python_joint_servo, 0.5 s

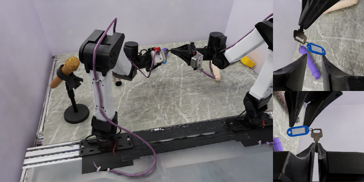R joints 21 89 32 53 -58 -90, 323 -50 194, 20 98 -4, 6 2 100, 6. L joints -29 94 35 53 42 47, 328 10 155, 31 -95 -7, -71 -18 -68, 31. Camera -489 273 687, 75 -13 -65, -18 -98 -1
right.servo_j([0.364, 1.561, 0.552, 0.930, -1.013, -1.578])
right.gripper.move(0.006)
left.servo_j([-0.514, 1.645, 0.614, 0.916, 0.740, 0.826])
left.gripper.move(0.031)

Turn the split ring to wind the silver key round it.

right.gripper.move(0.000)
left.servo_j([-0.527, 1.631, 0.615, 0.984, 0.749, 0.814])
